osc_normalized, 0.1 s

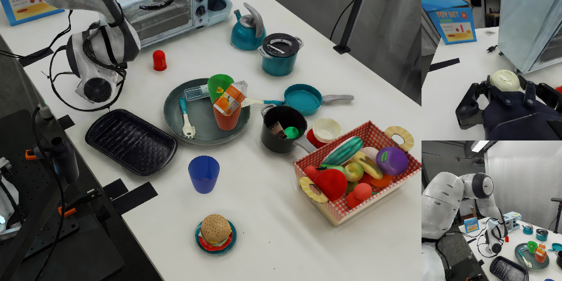R 469 334 32, 38 80 -46, 91 -42 0, 76. Camera 102 -756 982, 37 51 -78, 81 -58 0

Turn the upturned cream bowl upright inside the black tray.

[-0.019, -0.055, 0.037, -0.088, 0.065, 0.003, -0.37]
